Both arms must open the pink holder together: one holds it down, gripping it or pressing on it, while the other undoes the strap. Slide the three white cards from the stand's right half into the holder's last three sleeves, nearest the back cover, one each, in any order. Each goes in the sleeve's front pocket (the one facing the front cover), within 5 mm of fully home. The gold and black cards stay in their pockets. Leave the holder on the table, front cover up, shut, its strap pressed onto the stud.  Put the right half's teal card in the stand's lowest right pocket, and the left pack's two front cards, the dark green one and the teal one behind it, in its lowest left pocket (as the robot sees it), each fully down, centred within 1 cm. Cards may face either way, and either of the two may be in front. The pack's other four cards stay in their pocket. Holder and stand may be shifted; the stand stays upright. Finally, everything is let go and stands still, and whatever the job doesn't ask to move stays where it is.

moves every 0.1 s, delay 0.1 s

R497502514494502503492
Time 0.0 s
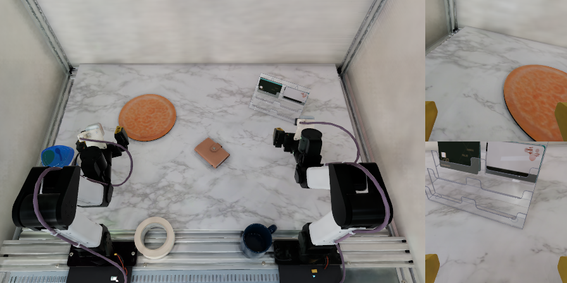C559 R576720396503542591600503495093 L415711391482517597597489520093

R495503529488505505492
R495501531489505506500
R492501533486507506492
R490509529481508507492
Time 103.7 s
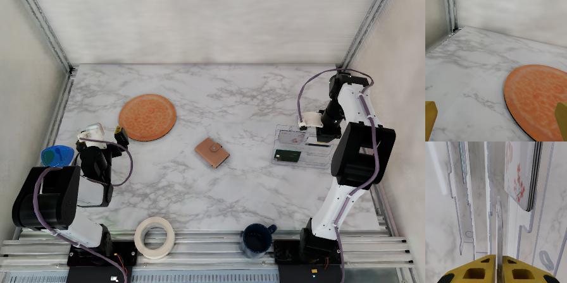C559 R596716381497600495512506599004 L415711391482517597597489520093

R501497501
R501497501
R500497501
R501497501
R501497501
R500497501
R500497501
R501497501
R501497501
R501489501507501498498
R500482500511500497498
R500469500510501497498
R501456502508501498498
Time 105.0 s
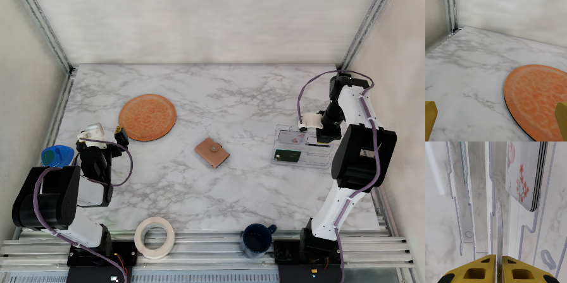C559 R596715381498600498512503599003 L415711391482517597597489520093

R501450501506501498498
R500449496504501499498
R498464481500500499498
R496476470498501500498
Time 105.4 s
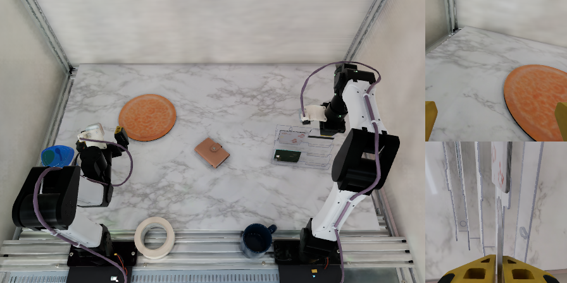C559 R596707383499600503512498599003 L415711391482517597597489520093

R496488464497501500498
R496497460497500500498
R498506470497500499498
R500509484
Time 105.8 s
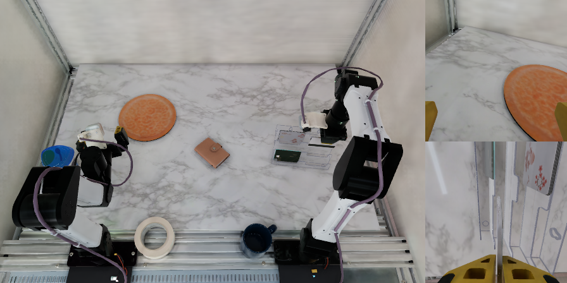C559 R594707373497600497512503599003 L415711391482517597597489520093

R502508497502500498498
R503502502504501498498
R503500504504500498498
R503501503504500498498
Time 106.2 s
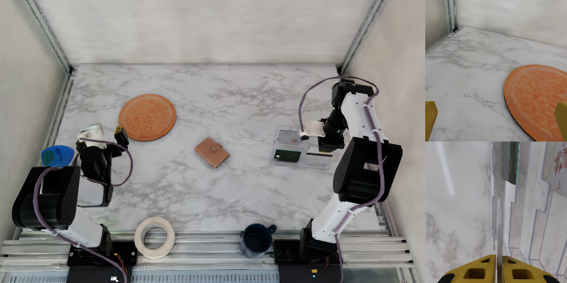C559 R594712370497600494512507599003 L415711391482517597597489520093

R503503501503500498498
R502503501502500498498
R502502502502500498498
R503502502502501498498
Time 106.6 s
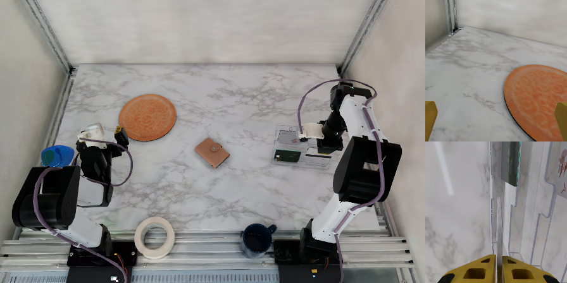C559 R594714370497600494511506599003 L415711391482517597597489520093

R502504501
R502502501
R502500501
R502497502
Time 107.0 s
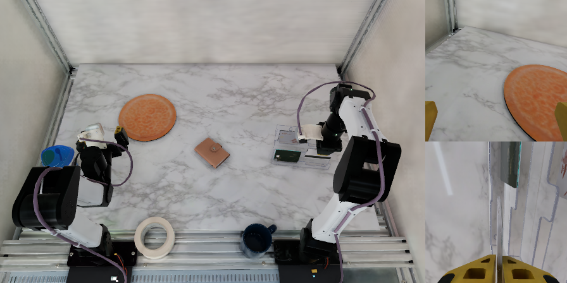C559 R594716370497600494511506599003 L415711391482517597597489520093

R502497501
R502497500
R502497500
R502497500
R502497500
R502497500
R502497500
R502497500
R501497500
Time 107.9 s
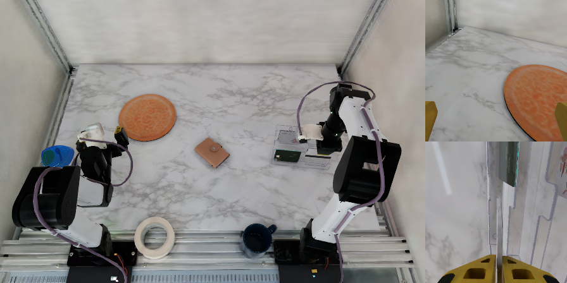C559 R594716370498600495511505599003 L415711391482517597597489520093

R501497500
R500497500
R500497501
R500498501
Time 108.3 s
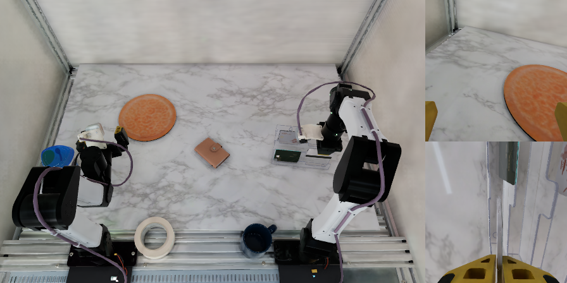C559 R594716370498600495512505599003 L415711391482517597597489520093

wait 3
R500508502497499501498
R500515502495499501498
R500519503494500502498
R500523504492500502498
R500524504492500502498
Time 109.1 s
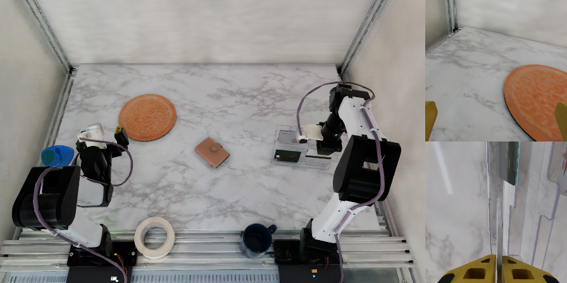C559 R594717370498600493512507599003 L415711391482517597597489520093

R500520505493499502498
R501517506495500501498
R501515506495500501498
R501516505495500501498
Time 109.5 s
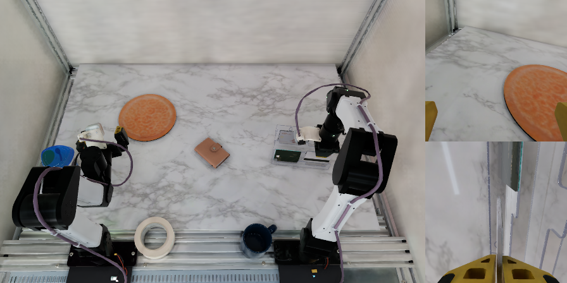C559 R594722370497599488512513598003 L415711391482517597597489520093

R501516505495500502498
R501515505495500501498
R500512505496499501498
R500510504497499501498
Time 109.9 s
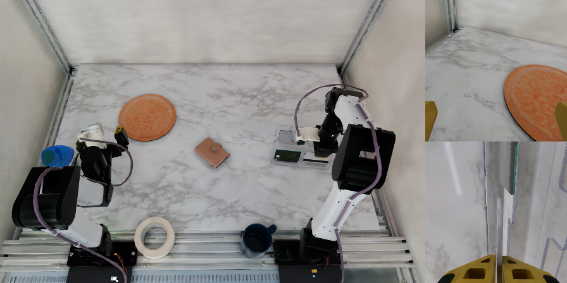C559 R594724371496599485512515598003 L415711391482517597597489520093

R500509502497500501498
R500508502497500501498
R500508502497499501498
R500508502497500501498
R500507501
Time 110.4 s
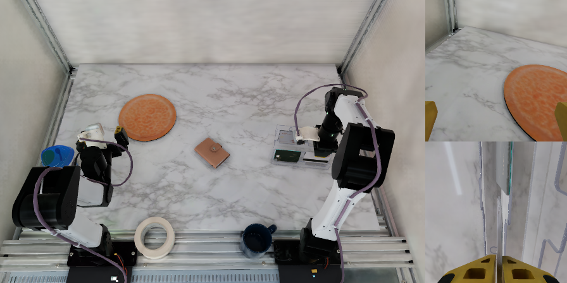C559 R595725372496599485512516598003 L415711391482517597597489520093

R500505500
R500502500
R499502500
R499502500
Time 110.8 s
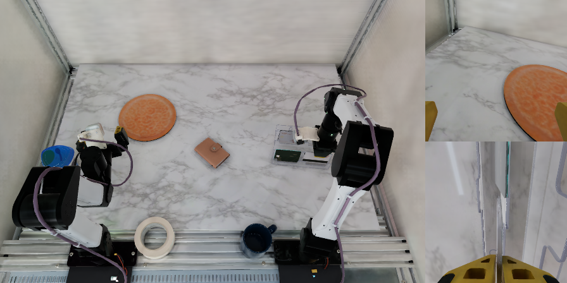C559 R595726372496598483512517598003 L415711391482517597597489520093

R499502499499499501514
R500502499499500501510
R500502499500500500506
R499503501
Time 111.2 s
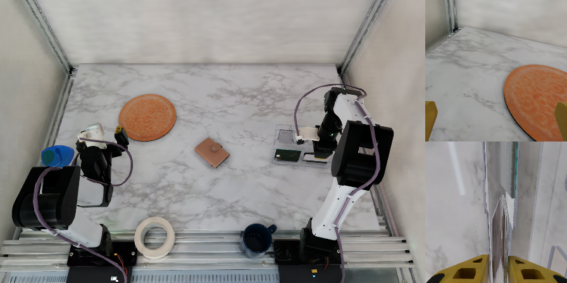C559 R595725372495598482512518598013 L415711391482517597597489520093

R499503501
R500502501
R500502501
R500502501
R500502501
R500502500
R500502500
R500502500
R500502501
R500502501
R500502501
R500489502503500500500
R499476502505500499500
R496468503506502497500
R493460503507506495500
R486459502507513491500
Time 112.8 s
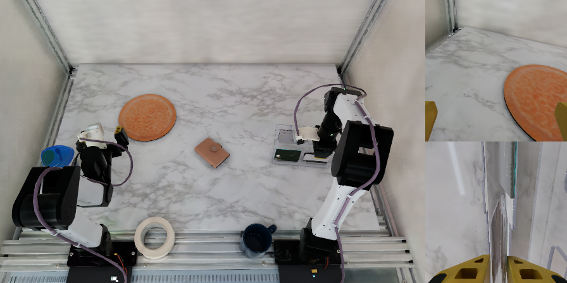C559 R594725372496599483513517598012 L415711391482517597597489520093

R479462498505519488500
R475468493502524487500
R475472491501527486500
R477472492503529486505
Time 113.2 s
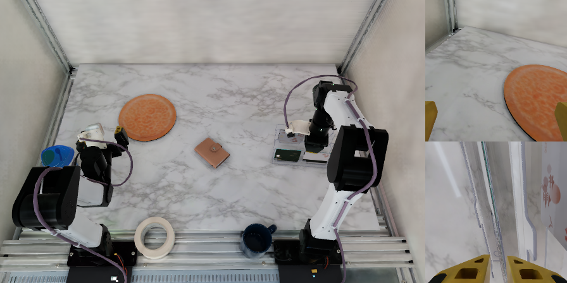C559 R587720375502599488528511595012 L415711391482517597597489520093

R478471494505530485505
R478471496507531485505
R478471497508531485500
R477472497509531485500
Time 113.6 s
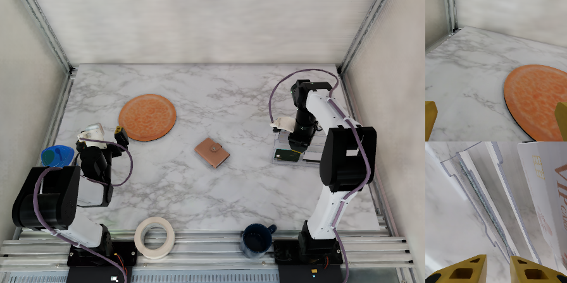C559 R577719375511599489552504586018 L415711391482517597597489520093

R477474497510530486500
R477478497510530486500
R478480497510530486500
R477483498511530486500
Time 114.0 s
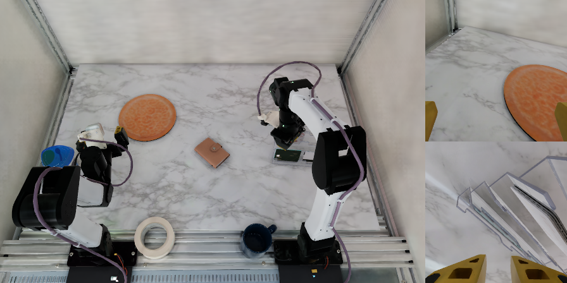C559 R567716377520598494571490570018 L415711391482517597597489520093

R477486498512530487500
R477488498513530487506
R477487499514529488506
R476487500516529489500
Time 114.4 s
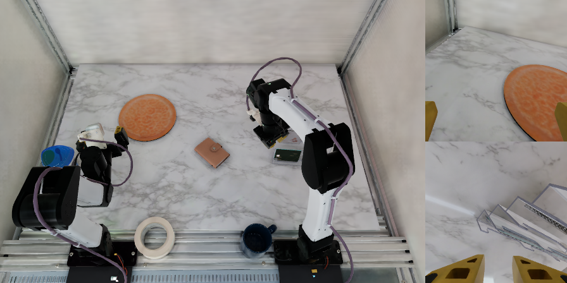C559 R556716379528596499584476548023 L415711391482517597597489520093

R476488499518528490500
R476488499519528490500
R475488500519527490500
R475489502520527492500
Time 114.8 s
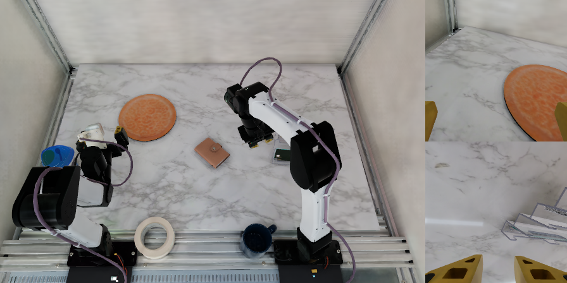C559 R545717380534594505591465522024 L415711391482517597597489520093

R476490501521526493500
R477490500522526494506
R476489501523525495506
R474490501524525496500
